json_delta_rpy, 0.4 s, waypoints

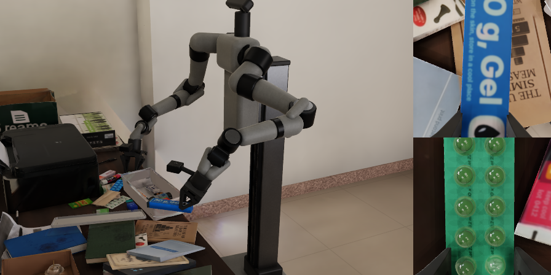R 465 -116 14, 25 39 -89, 83 -55 0, 41. L 402 435 127, 42 -32 -85, -60 -80 0, 27. Base. Camera 780 1714 832, -31 -89 -34, -94 33 0

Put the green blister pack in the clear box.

{"right": {"position": {"x": -18.1, "y": 7.2, "z": 34.3}, "rotation": {"roll": -0.1, "pitch": 0.6, "yaw": 0.2}, "grip": 0.42}, "left": {"position": {"x": 0.0, "y": -0.1, "z": 0.0}, "grip": 0.23}}
